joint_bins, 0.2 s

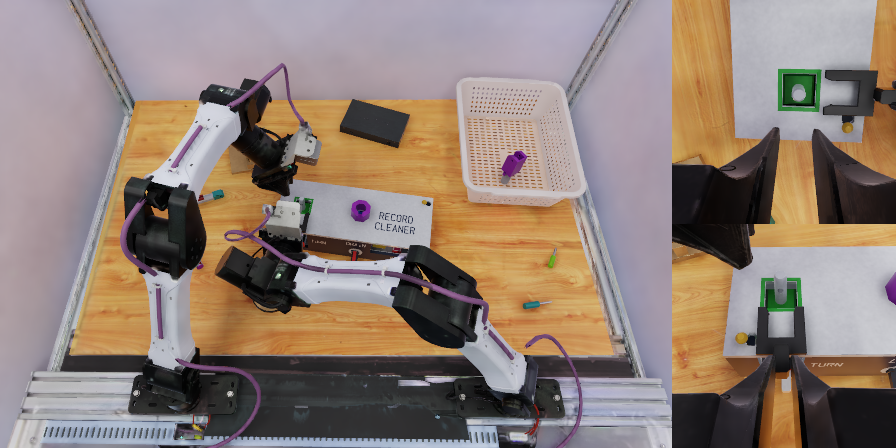R joints 72 128 96 -25 72 56, 300 109 119, 95 -14 -27, -15 -99 0, 12. L joints -15 121 113 -76 38 81, 391 121 151, -9 -61 -79, -99 14 0, 25. Camera -171 17 974, 50 1 -87, 1 -100 0

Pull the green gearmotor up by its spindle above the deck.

128 128 128 128 128 128 0 131 128 122 132 133 130 79
